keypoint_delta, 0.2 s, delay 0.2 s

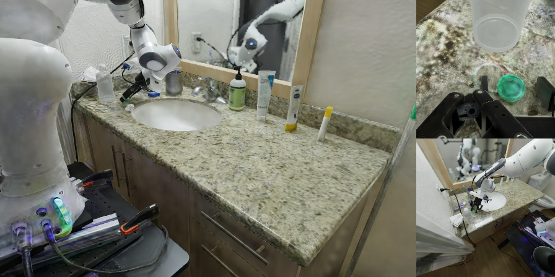R -378 373 1155, -75 64 18, 23 0 97, 58. Camera 388, 1 45 89, 100 -2 0

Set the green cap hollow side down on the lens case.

R500498499511500543490501456
